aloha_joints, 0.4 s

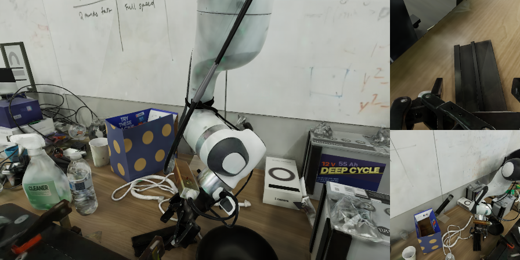R joints -34 52 16 -121 12 132 20, 347 -7 27, -47 55 -69, 77 64 -1, 83. Camera 22 -267 468, 84 42 -35, 44 -90 -2
[-0.587, 0.908, 0.273, -2.105, 0.203, 2.297, 0.341, 1.00]

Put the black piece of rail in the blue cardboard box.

[-0.576, 0.935, 0.265, -2.082, 0.193, 2.320, 0.334, 1.00]
